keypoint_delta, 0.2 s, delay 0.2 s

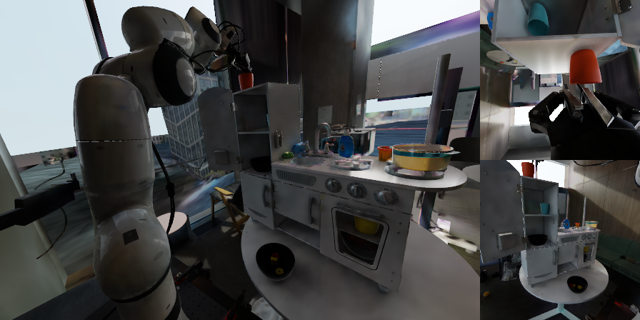R 67 -244 933, 66 45 60, -66 -4 75, 25. Camera 681, -3 24 97, 99 11 0

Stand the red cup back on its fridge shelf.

R507511508506494498501493505
